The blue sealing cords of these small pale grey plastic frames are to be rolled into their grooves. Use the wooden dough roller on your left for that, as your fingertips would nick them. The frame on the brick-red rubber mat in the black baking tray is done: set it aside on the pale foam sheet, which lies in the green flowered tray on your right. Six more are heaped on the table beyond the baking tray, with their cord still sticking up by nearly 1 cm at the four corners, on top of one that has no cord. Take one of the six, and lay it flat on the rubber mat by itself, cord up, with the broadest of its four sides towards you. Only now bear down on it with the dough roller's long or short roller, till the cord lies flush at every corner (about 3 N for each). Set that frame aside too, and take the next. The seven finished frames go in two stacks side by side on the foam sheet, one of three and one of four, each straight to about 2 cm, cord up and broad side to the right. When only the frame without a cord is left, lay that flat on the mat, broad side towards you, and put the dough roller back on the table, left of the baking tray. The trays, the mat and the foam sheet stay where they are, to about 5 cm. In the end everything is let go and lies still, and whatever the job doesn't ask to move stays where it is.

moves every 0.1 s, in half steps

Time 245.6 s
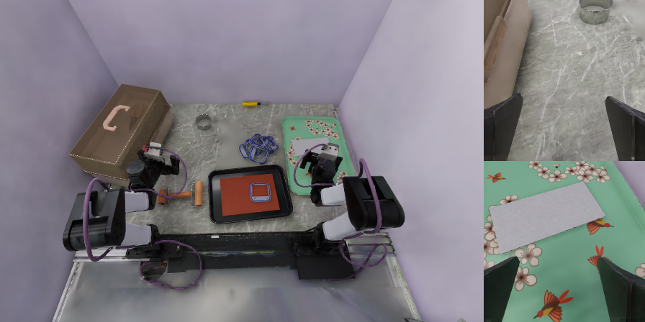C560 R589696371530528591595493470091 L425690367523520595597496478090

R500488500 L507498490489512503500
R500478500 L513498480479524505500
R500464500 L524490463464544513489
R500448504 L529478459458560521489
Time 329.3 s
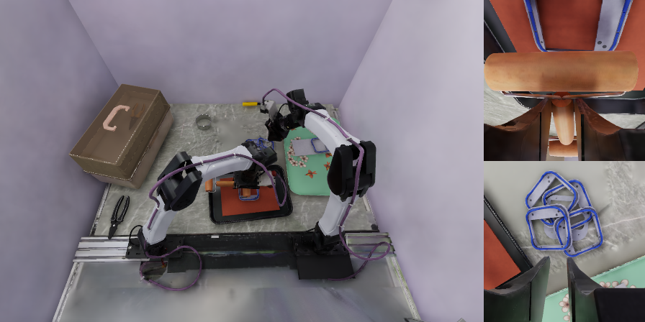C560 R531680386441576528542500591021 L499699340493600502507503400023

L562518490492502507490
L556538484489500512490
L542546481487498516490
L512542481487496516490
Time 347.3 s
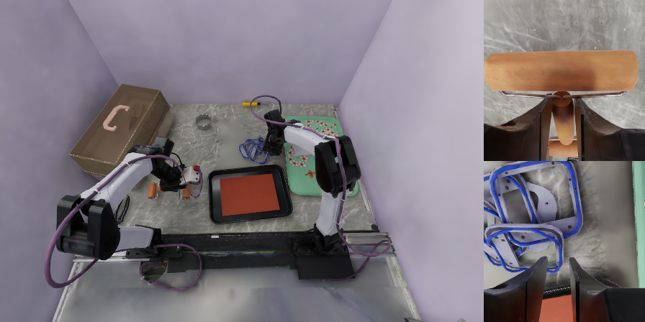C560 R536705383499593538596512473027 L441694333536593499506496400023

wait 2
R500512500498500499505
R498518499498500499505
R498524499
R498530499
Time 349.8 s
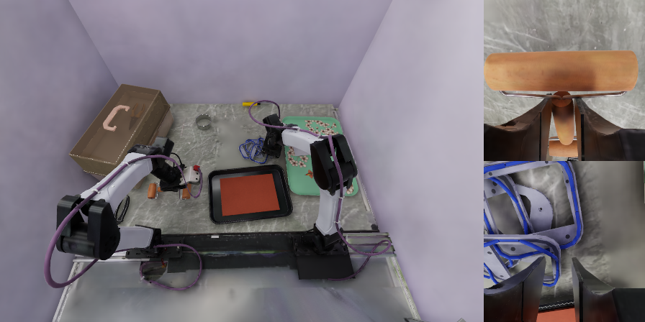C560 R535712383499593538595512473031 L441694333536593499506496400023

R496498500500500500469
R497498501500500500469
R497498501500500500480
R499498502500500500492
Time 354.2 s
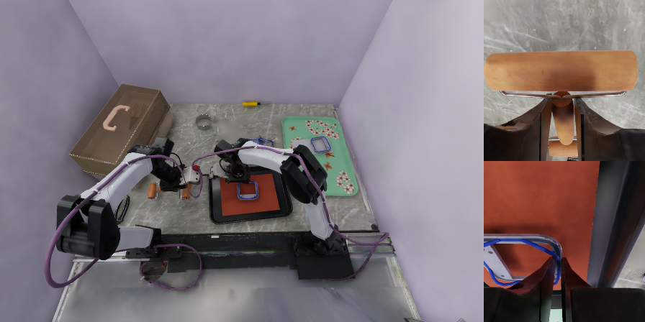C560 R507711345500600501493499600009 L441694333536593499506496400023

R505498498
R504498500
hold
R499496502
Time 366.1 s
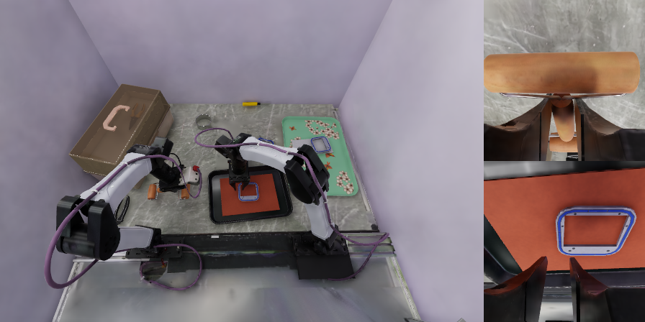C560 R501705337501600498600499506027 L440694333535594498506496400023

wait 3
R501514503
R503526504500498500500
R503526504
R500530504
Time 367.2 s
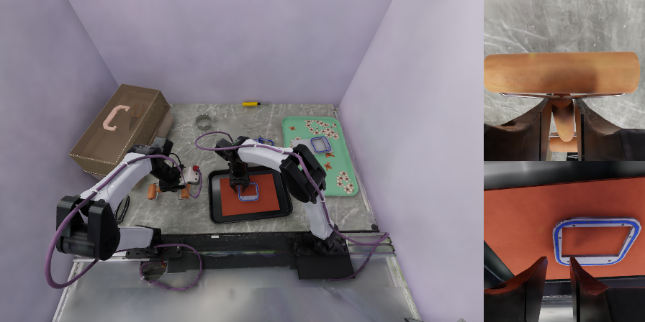C560 R502711337503600496600497506027 L440694333535594498506496400023

R498520508
R500520509
R499518511
R499516511
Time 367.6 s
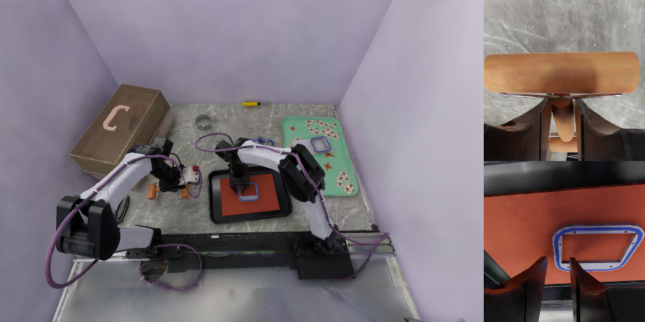C560 R502712337503600496600497506027 L440694333535594498506496400023

R499516511
R500512509
R500510509
R500508509
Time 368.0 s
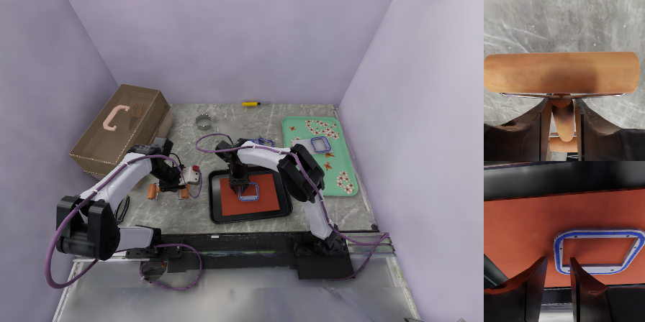C560 R501714337503600497600497506027 L440694333535594498506496400023

R500506509
R501506507
R502506510
R501506507
R501502507
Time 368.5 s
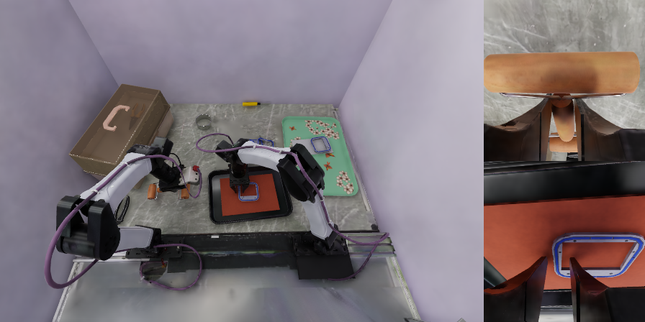C560 R502714338502600497600498507027 L440694333535594498506496400023

hold
hold
hold
hold
hold
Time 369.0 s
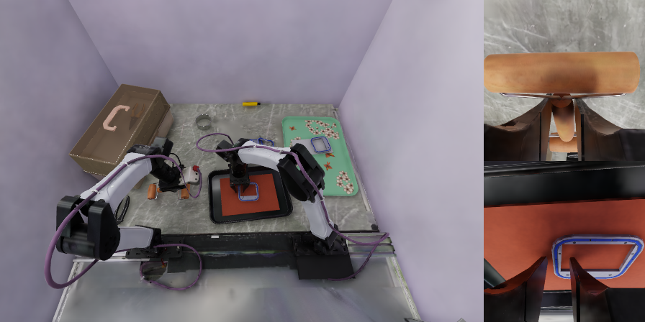C560 R502714338502600497600498508027 L440694333535594498506496400023

R501500498500500500473
R501500498500500500473
R501500498500500500483
R500500500500500500493
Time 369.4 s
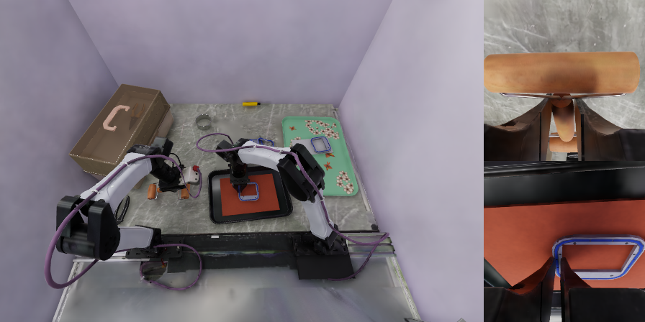C560 R502714338502600497600498508008 L440694333535594498506496400023

R501500498500500500493
R501500498500500500493
R501486498
R501474498
R500460500
R498444499
R512424507500490500493
R519406519503478504493
R558414549503452506493
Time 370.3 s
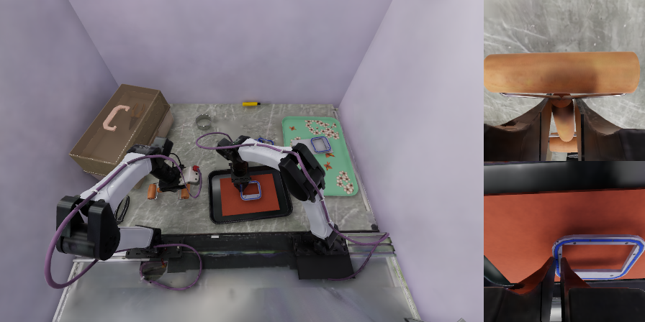C560 R504711338505600495599496513008 L440694333535594498506496400023

R595424573503430506493
R629442590503412506493
R644458596504400505493
R649468591503392504493
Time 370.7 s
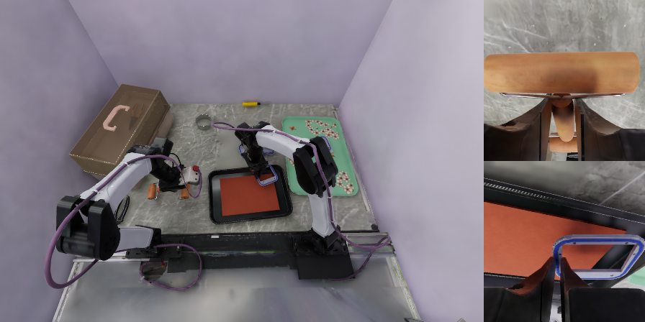C560 R523706352503600495589499545008 L440694333535594498506496400023

R650474588504386502493
R649476591504384502493
R649476594505384503493
R649476599507384504493
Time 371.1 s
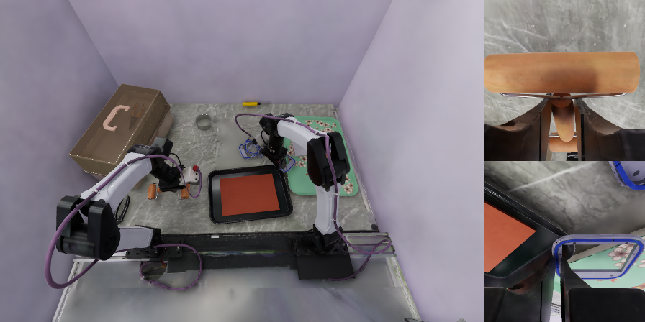C560 R543707363503600495564502577008 L440694333535594498506496400023

R647476602508384502493
R642478604509386500493
R636478607509388500493
R599488595509404500493
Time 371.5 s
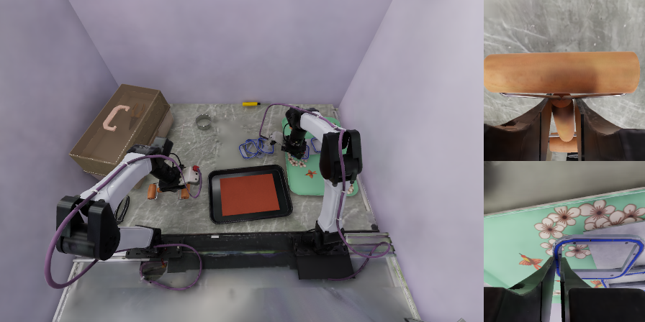C560 R570706377502600498516502599008 L440694333535594498506496400023

R568502576507420499493
R530518545505442498493
R506524535505458498493
R499514527507476499493
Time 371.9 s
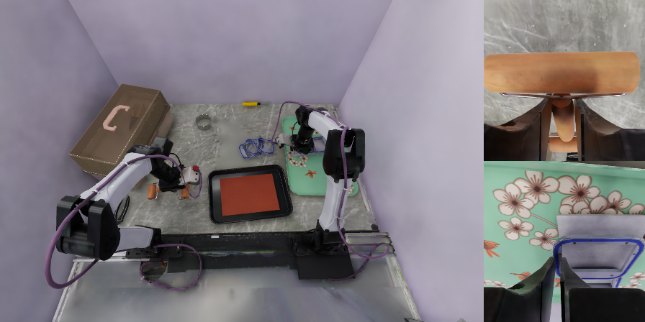C560 R577709383502600500490500599008 L440694333535594498506496400023

R497510514503486499493
R498504508501492498493
R497500505
R497500505
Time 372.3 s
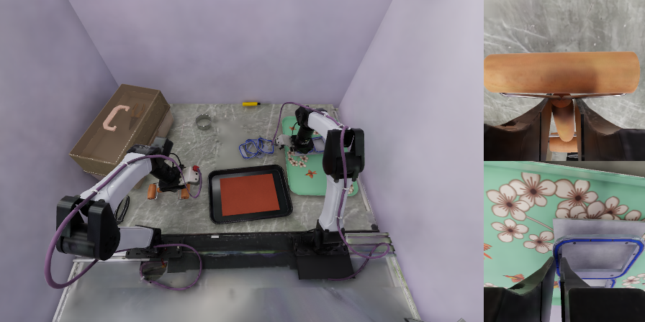C560 R577710384502600501486500599008 L440694333535594498506496400023

R497500505
R497500505
R500498504
R499494506
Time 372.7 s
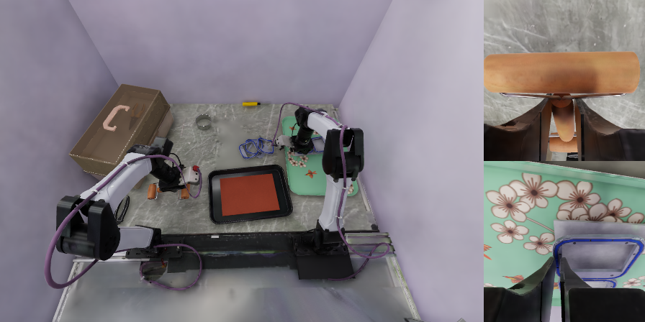C560 R577711384503600500486500599008 L440694333535594498506496400023

R499494506
R499494506
R497494505
R497494505
R497500505
R497504505
R498510504
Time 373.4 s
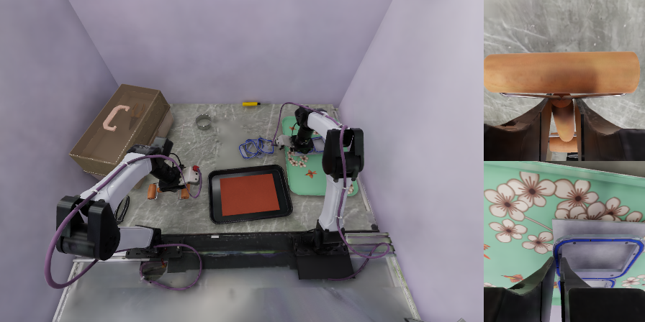C560 R577711384503600501486500599008 L440694333535594498506496400023

R498514504
R499516502
R498514499
R500512496
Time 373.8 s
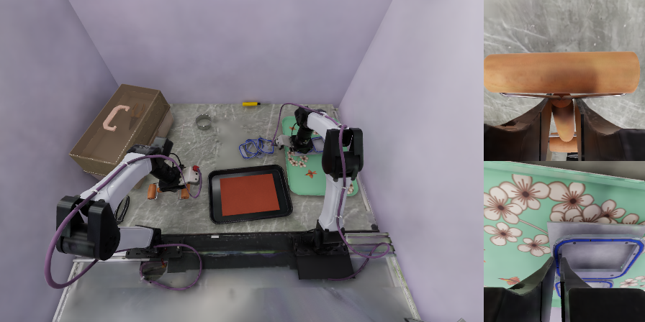C560 R577712385503600502486499599008 L440694333535594498506496400023

R500510496
R499510493497500501515
R499510493497500501515
R500510491497500501513
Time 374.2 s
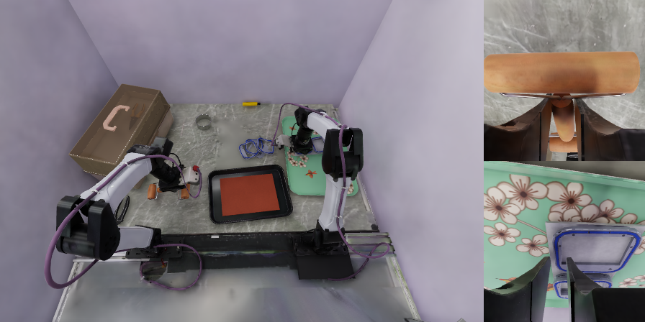C560 R577712385503600502486498599020 L440694333535594498506496400023

R499510493
R500510491
R501510489
R500508491
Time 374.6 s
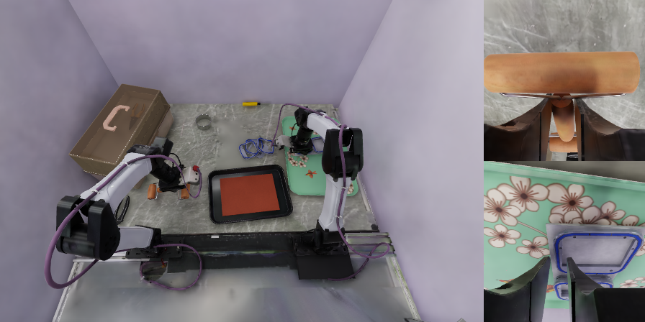C560 R577712385503600502485499599021 L440694333535594498506496400023

R499492493
R499474497
R499456497
R499440497
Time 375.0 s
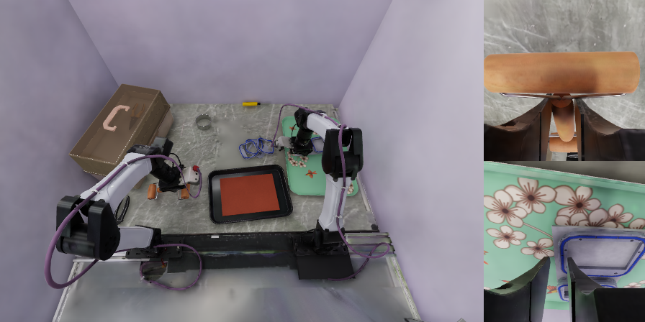C560 R577713384503600500485500599021 L440694333535594498506496400023

R479428505502502505500
R460422511503506511500
R413432511501510519508
R370448506498516526508
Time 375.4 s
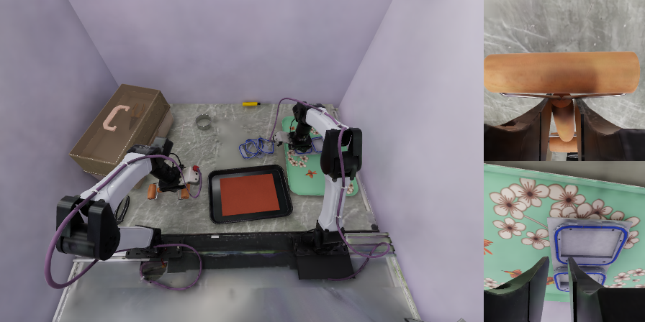C560 R571705386500600501486499599026 L440694333535594498506496400023

R339464501494522533511
R327480498489526537506
R334488494487530538510
R339484497489532537507
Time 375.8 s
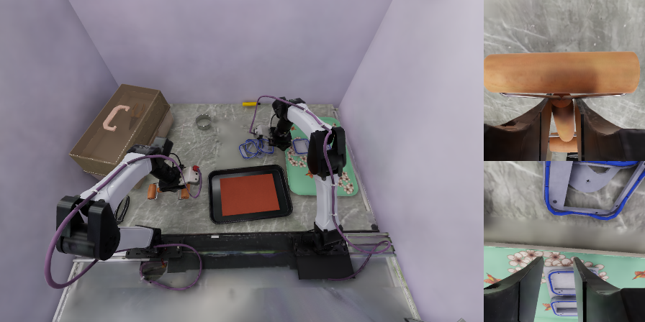C560 R546704388486599499491500600037 L440694333535594498506496400023

R366484497491528534507
R389484496493526530500
R429496497494520524500
R457506505497516519500
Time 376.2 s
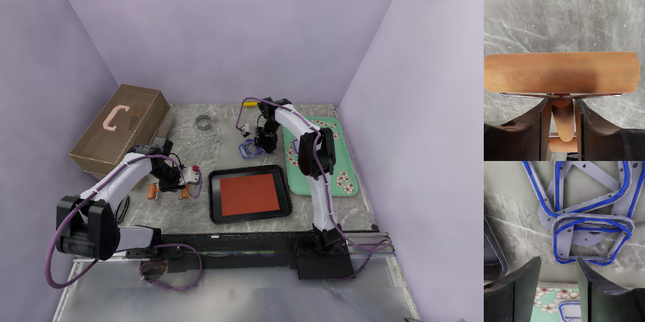C560 R531705385477597496499504600042 L440694333535594498506496400023

R476502512502512514500
R483498511502510510500
R486494506500508509500
R488494501498506508500
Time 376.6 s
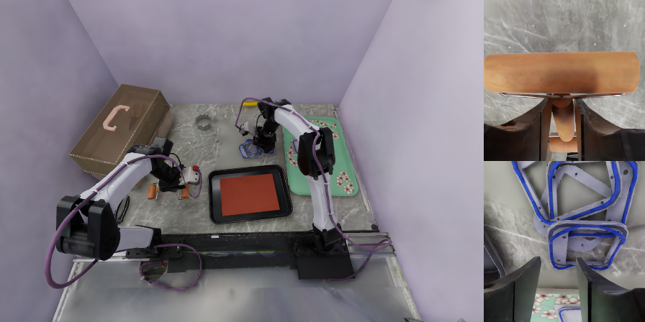C560 R530706387475597497501503600042 L440694333535594498506496400023

R488494501498506508500
R490494502500506509500
R492494503501504507500
R494494503
